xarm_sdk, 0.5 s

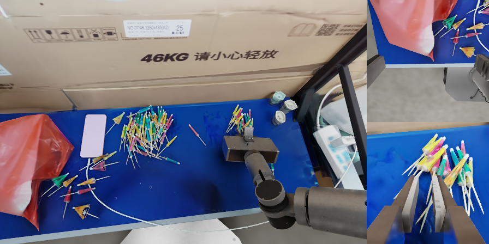R 532 -213 60, 75 -9 -65, -11 -99 1, 11. L 386 447 280, 2 1 -100, 3 -100 0, 78. Camera 281 56 772, 38 -10 -92, -8 -99 8
right.set_servo_cartesian([531.5, -212.5, 59.8, 178.7, -49.2, -5.5])
right.set_gripper_position(122)
left.set_servo_cartesian([386.3, 446.6, 279.8, -179.7, -1.1, 1.7])
left.set_gripper_position(846)

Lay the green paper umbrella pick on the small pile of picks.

right.set_servo_cartesian([506.0, -205.0, 49.9, 180.5, -46.4, -24.2])
right.set_gripper_position(117)
left.set_servo_cartesian([386.3, 446.8, 279.8, -179.7, -1.1, 1.7])
